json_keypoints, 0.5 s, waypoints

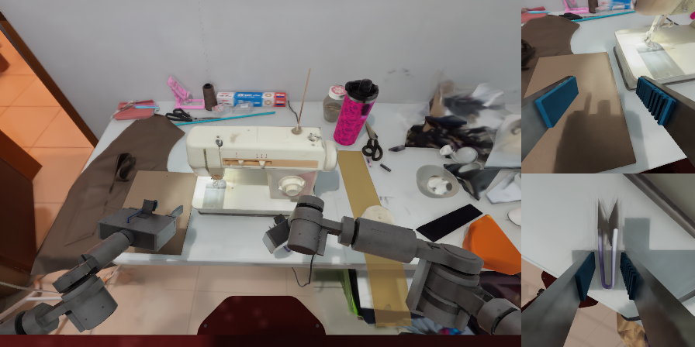R 338 -65 17, 15 10 -98, 54 -84 0, 31. L 396 268 109, 77 -17 -61, -21 -98 1, 69. Base. Camera 59 1 732, 59 0 -81, 0 -100 0
{"right": {"points": [320.2, -76.8, 135.1, 324.7, -44.0, 17.1, 352.2, -86.3, 17.1]}, "left": {"points": [303.4, 288.9, 183.0, 386.4, 224.6, 109.6, 405.2, 312.0, 108.8]}, "base": [0.0, 0.0, 0.000]}

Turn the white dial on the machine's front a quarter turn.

{"right": {"points": [320.1, -77.6, 176.9, 324.8, -44.8, 58.9, 351.8, -87.1, 58.9]}, "left": {"points": [303.3, 287.7, 183.4, 386.6, 223.8, 109.9, 404.9, 312.3, 109.1]}}
